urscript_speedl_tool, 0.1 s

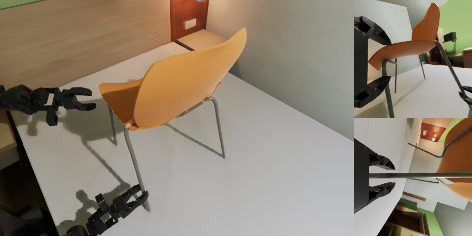R -152 904 373, 79 -7 61, 57 -28 -77, 43. L -363 600 667, 98 14 15, -17 96 21, 94. Camera 1042, 0 73 68, 100 0 0

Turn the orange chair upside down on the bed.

speedl(in_tool([0.006, 0.001, 0.017, 0.03, 0.02, 0.08]), a=5) # right
rq_move(255) # right
speedl(in_tool([0.003, -0.006, 0.003, -0.03, -0.04, 0.09]), a=5) # left
rq_move(0) # left
